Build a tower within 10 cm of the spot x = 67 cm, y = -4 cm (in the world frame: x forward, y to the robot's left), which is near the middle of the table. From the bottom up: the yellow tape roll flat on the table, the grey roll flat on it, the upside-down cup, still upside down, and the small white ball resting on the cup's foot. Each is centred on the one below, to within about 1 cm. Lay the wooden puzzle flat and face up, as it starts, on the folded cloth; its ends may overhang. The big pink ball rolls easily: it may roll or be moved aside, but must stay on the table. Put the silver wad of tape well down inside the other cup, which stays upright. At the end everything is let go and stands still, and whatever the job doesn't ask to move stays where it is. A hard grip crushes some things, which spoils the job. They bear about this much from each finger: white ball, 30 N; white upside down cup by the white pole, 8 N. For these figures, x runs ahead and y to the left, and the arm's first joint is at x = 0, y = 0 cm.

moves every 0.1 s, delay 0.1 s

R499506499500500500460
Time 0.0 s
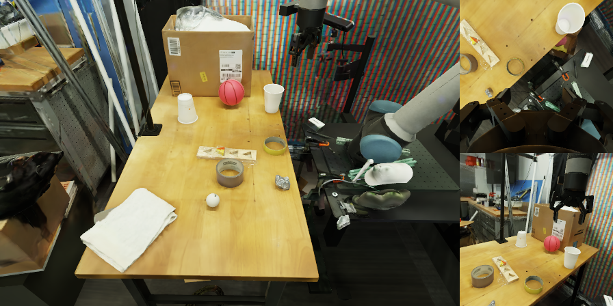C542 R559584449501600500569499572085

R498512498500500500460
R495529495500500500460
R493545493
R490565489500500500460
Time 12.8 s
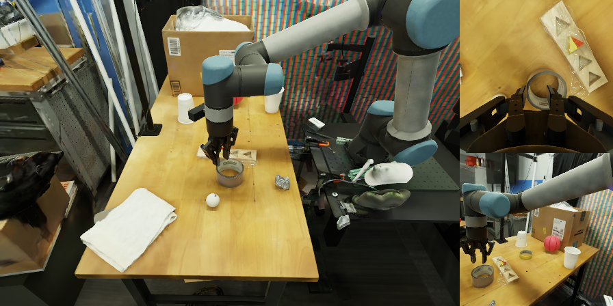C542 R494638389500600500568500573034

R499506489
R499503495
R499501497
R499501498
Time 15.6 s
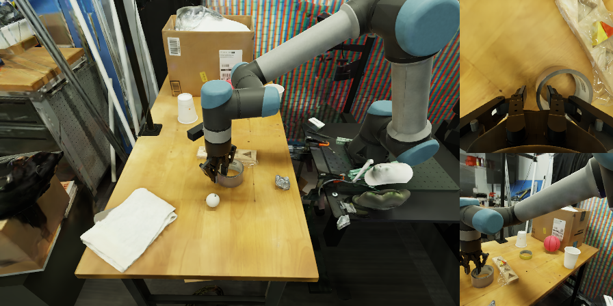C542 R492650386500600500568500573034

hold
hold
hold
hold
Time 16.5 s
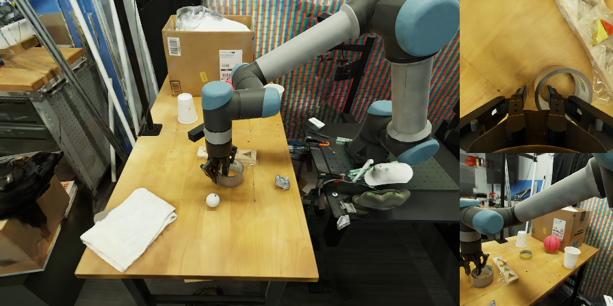C542 R493650386500600500568500574027

R499499500500500500473
R499499500500500500488
R500499500500500500492
R500500500500500500492
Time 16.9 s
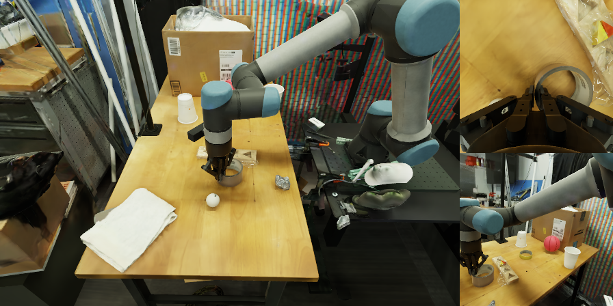C542 R493650386500600500567500574008

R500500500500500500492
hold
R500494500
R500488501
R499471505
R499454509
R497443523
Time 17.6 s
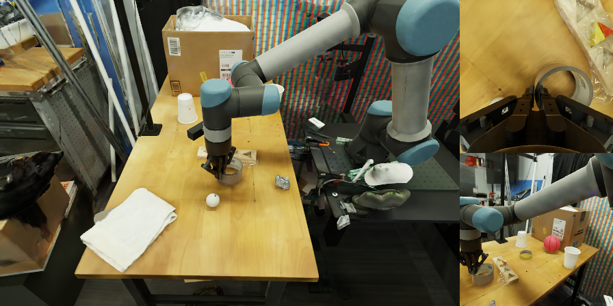C542 R493646386501600500567499574008

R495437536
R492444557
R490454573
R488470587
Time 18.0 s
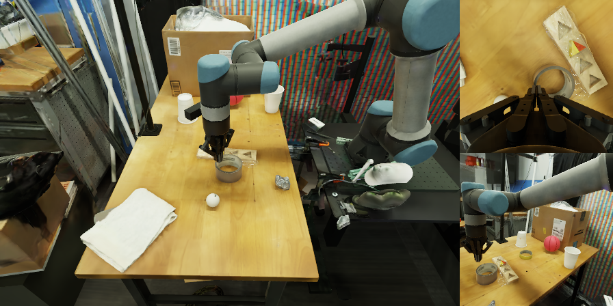C542 R491635394501600500567499574002

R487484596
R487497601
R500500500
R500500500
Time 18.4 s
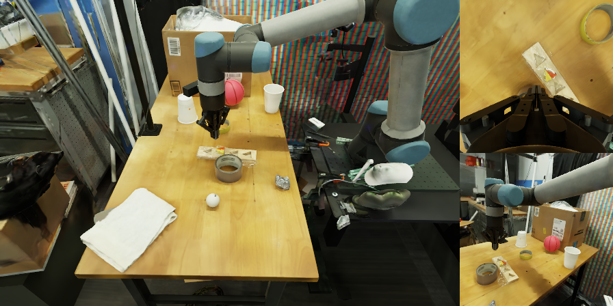C542 R488630418501600500568499574001

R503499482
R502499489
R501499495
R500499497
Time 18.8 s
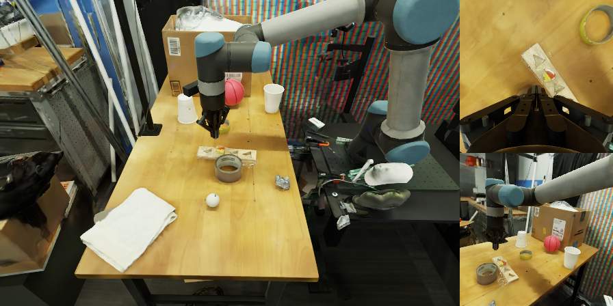C542 R488630414501600500568500574001

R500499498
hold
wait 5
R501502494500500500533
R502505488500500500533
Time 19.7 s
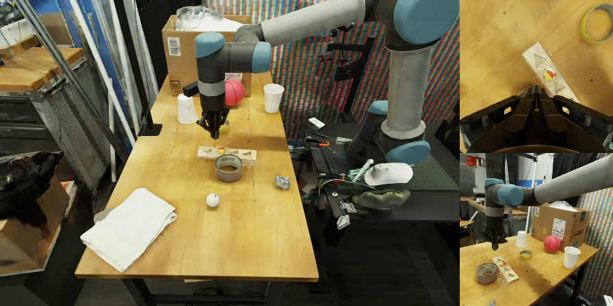C542 R488630413501600500567500574001

R505514471500500500533
R508522456500500500533
R511530443500500500526
R513535435500501499511
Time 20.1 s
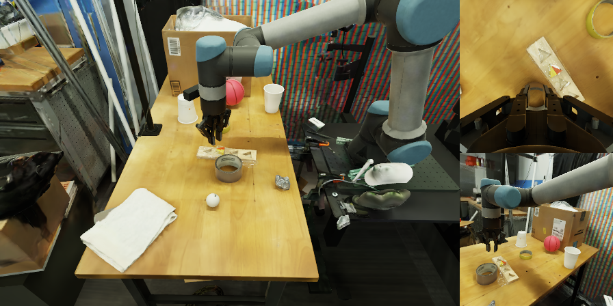C542 R489632406500600500567500574034

R512533442
R511528452
R508521468
R506515481
